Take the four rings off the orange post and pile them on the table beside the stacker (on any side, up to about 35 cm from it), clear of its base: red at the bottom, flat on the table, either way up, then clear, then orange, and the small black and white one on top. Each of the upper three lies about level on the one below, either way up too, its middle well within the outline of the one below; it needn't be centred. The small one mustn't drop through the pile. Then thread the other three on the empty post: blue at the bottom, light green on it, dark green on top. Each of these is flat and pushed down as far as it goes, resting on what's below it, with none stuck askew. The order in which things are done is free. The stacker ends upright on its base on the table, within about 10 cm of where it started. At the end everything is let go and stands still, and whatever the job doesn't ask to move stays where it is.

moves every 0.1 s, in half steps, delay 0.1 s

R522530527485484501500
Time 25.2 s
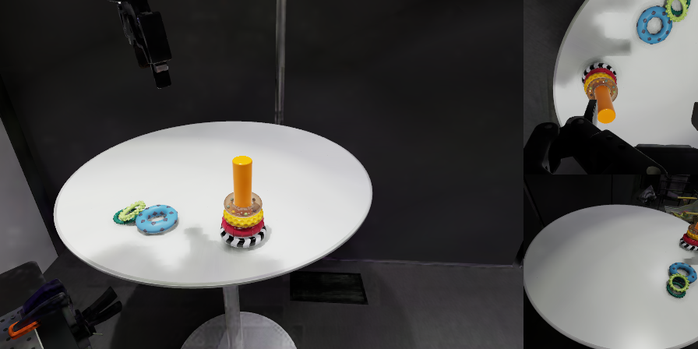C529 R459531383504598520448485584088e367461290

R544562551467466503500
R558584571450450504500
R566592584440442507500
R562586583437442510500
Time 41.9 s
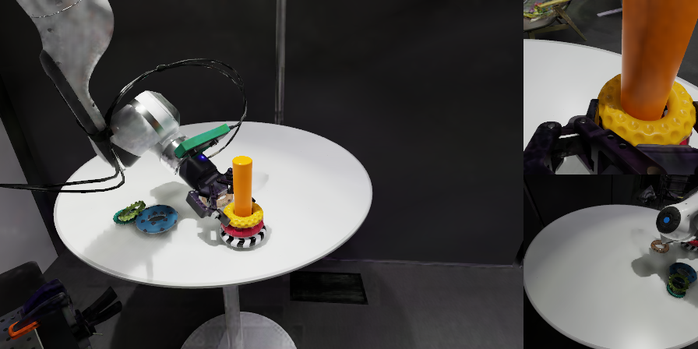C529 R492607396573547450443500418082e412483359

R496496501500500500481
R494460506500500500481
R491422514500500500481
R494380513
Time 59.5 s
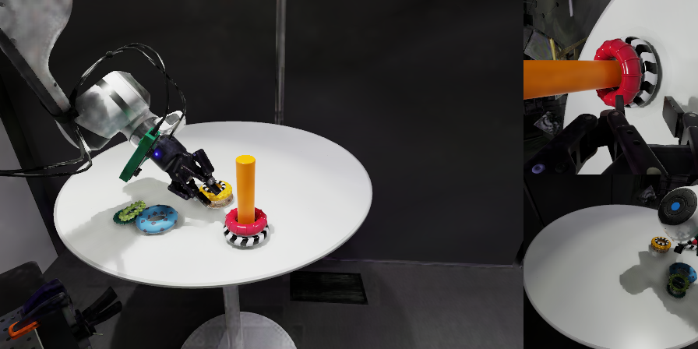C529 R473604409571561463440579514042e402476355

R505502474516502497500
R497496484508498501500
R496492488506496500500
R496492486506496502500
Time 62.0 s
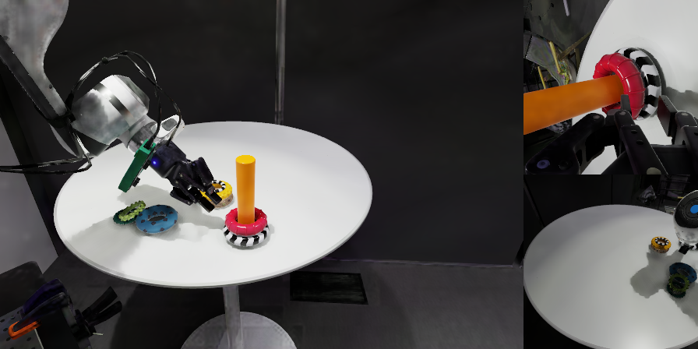C529 R475605403572562467444579525032e402473351

hold
hold
hold
R527514501
R556528503
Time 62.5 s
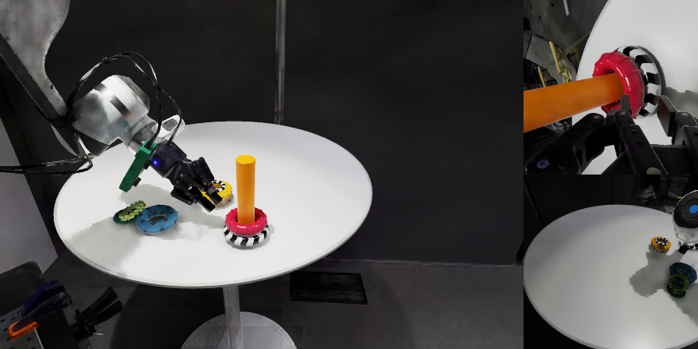C529 R475605404572562467444579525032e402474352

R561536496
R553542489
R536534489
R519524494
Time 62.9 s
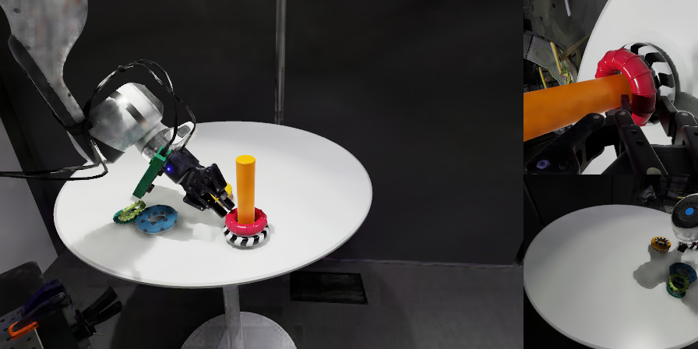C529 R482609402572561466444579525032e406477354

R508510501
R502502505
R502500505
R503500503
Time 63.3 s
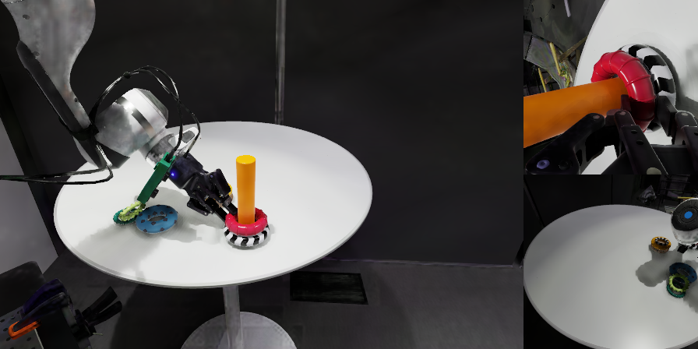C529 R484611402572561466444579525032e407478355

hold
hold
hold
hold
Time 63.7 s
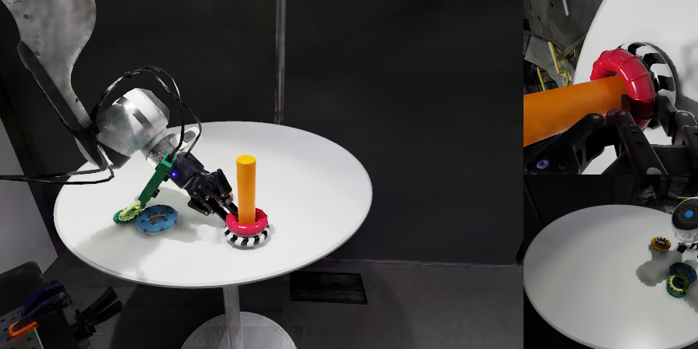C529 R484611402571562467444579526032e407478355

R497498501500500500474
R496498501500500500474
R496500501500500500477
R496500499500500500479
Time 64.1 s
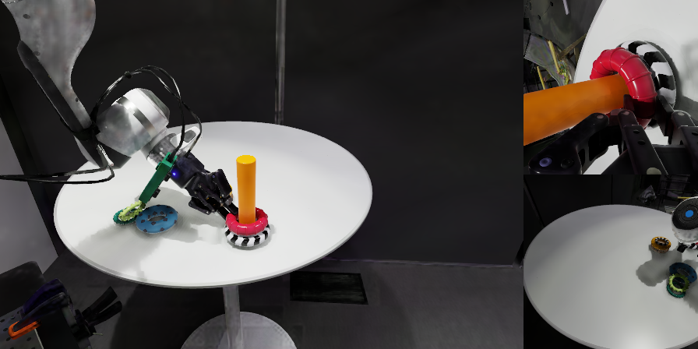C529 R484611402572562467444579526027e407478355

R494462498500500500479
R494424498500500500479
R494380498
R492346493
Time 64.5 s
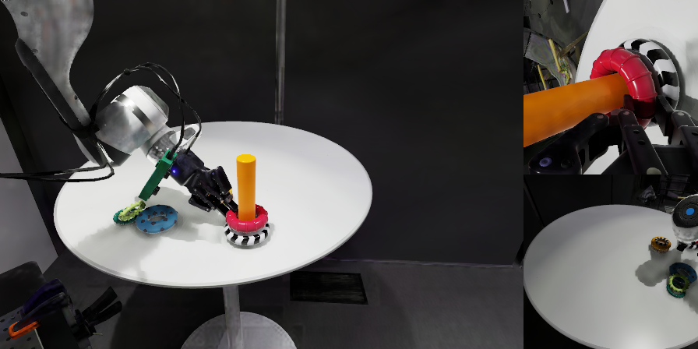C529 R485608404572562469444579526026e406476354

R489320483
R483310477
R480318472495502502490
R476330471495502502490
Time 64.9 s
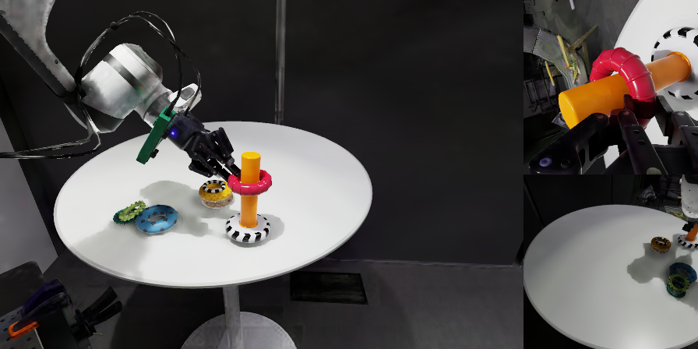C529 R487585407573561470445579527026e401468343

R478362478492502504490
R481390487492502504490
R492432529492502504490
R505462570492502504490
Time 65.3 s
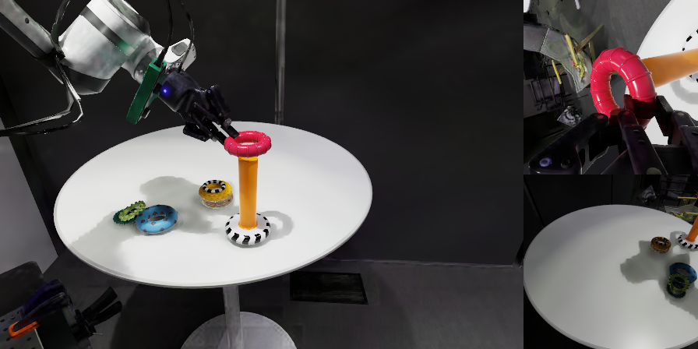C529 R486565407573561470445579528026e397463334

R519504621492502504490
R532540659490504503490
R535594662490504503490
R537634655488506504490
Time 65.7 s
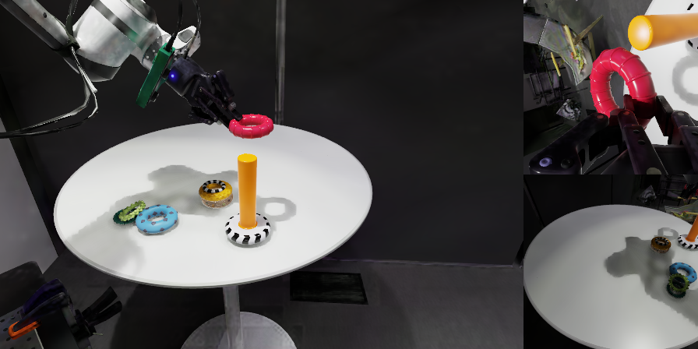C529 R488563423574562472445579528026e399468342

R534662628490506505490
R531672610490508503490
R525670587495508502490
R519666574497508501490
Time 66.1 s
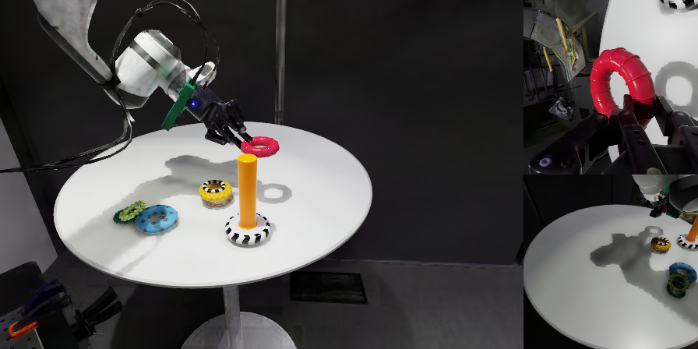C529 R492586440573561470444579524026e406485363

R513646553499508502490
R510626539502506501490
R509590524502506501490
R508560513
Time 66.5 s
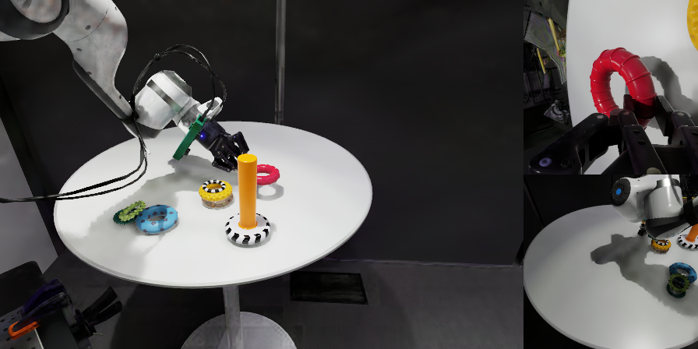C529 R493609447573561468444579524026e410501374

R509534510
R508522507
R506510506
R504506506
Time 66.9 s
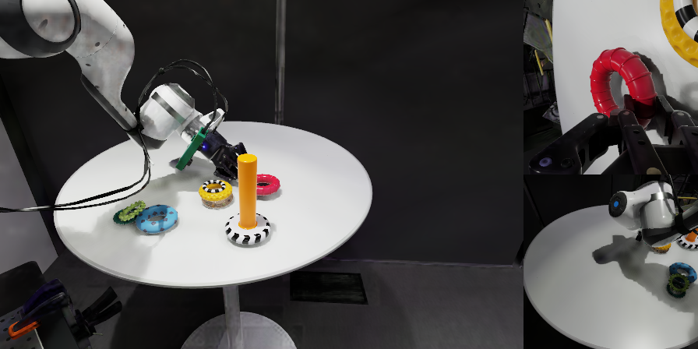C529 R493615447573561468444579524026e411507376

R502502505
R503502503
R503502503
R504502501
R504502501
R502504501
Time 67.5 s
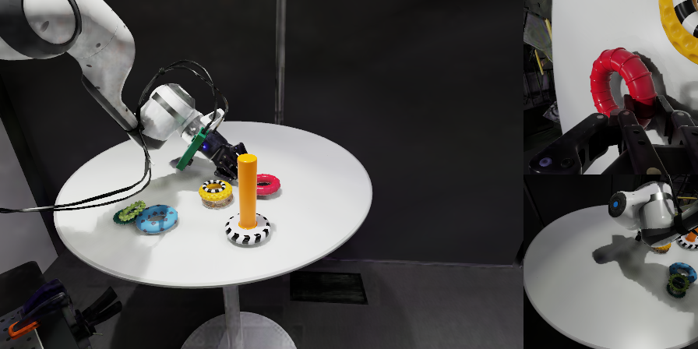C529 R494615448573561468444579525026e411507377

R500504500
R501504498
hold
hold
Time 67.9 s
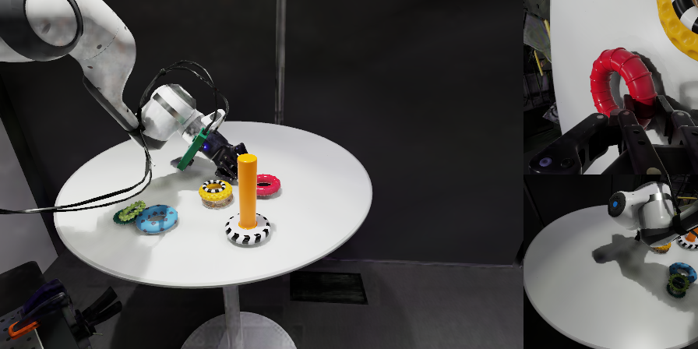C529 R494615448572561468444579525026e411508377

hold
hold
R499498497
R499498496
R499498496
R499498496
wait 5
R498498499499500502514
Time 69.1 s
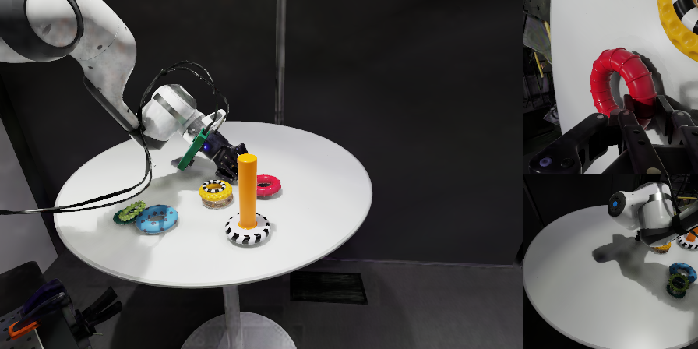C529 R494616448572561467445579526026e411508377

R497498501499500502507
R497498501499500502507
hold
R469472517495496502500
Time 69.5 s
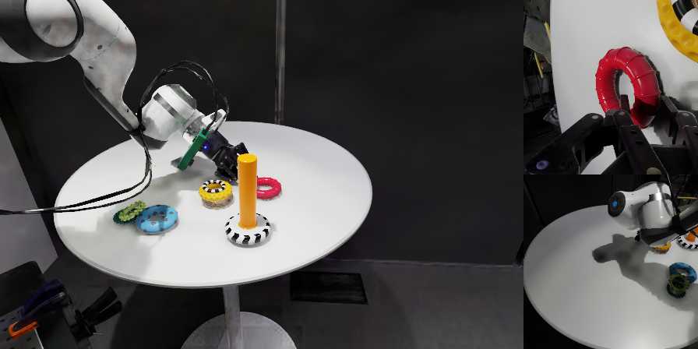C529 R494616448572561467445579526033e411508377

R438448531490494505500
R427438540475486510507
R425438544463480515507
R426450536449472518515
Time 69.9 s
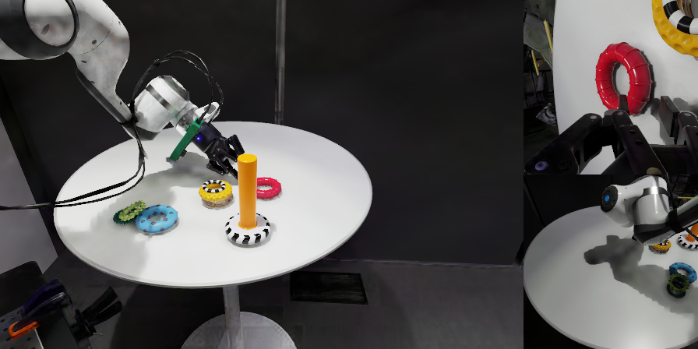C529 R489611451571562466441578520035e409507377

R428466530437466523510
R433486517435464524515
R435502511435464524507
R441518501435464522513
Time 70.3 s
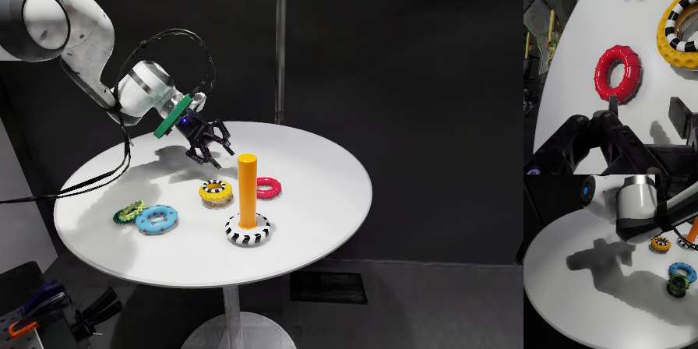C529 R475603455569559458431570484055e404508379

R444524496437464523507
R450530487438464521513
R453530482438464521507
R460534474438464521521
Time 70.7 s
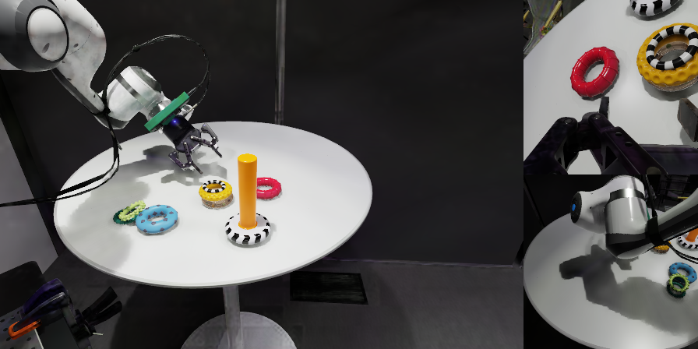C529 R466606452569554452428549451070e401511381

R467536467438464519515
R479540457439464517512
R489542447440462515500
R504538446449466512500
